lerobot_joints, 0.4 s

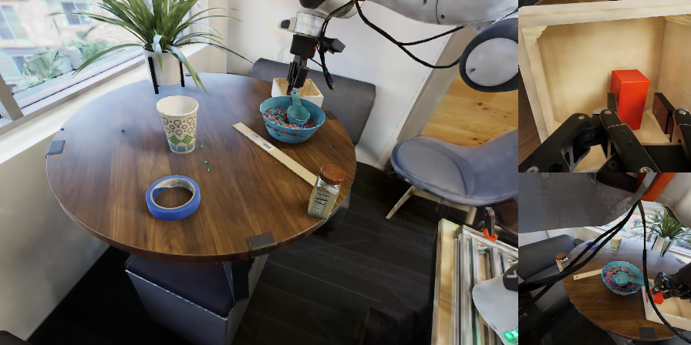R joints -17 48 -10 -54 21 92 -64, 697 -218 42, -5 27 -96, -58 77 25, 40. Camera 414 514 400, 33 -67 -67, -85 -52 10
{"j1.pos": -16.8, "j2.pos": 47.7, "j3.pos": -10.1, "j4.pos": -54.0, "j5.pos": 21.1, "j6.pos": 92.3, "j7.pos": -63.9, "grip.pos": 45}

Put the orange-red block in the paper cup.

{"j1.pos": -16.4, "j2.pos": 48.3, "j3.pos": -10.4, "j4.pos": -54.7, "j5.pos": 21.3, "j6.pos": 93.7, "j7.pos": -62.1, "grip.pos": 46}
